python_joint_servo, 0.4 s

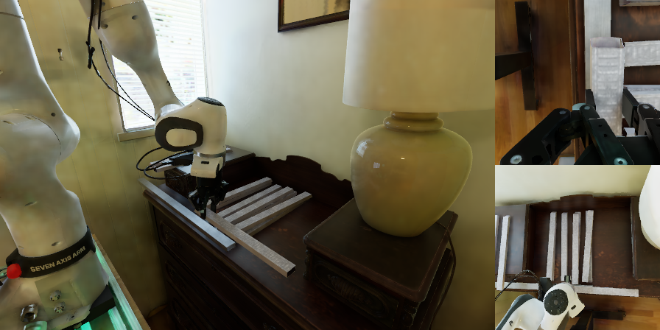R joints -31 -2 30 -162 26 158 66, 360 1 65, 0 15 -99, 100 -1 -1, 32. Camera 5 -563 463, 64 69 -35, 73 -68 -1
arm.servo_j([-0.540, -0.038, 0.531, -2.826, 0.462, 2.756, 1.157])
arm.gripper.move(0.032)

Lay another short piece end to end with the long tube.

arm.servo_j([-0.761, 0.040, 0.319, -2.717, 0.274, 2.686, 0.894])
arm.gripper.move(0.000)
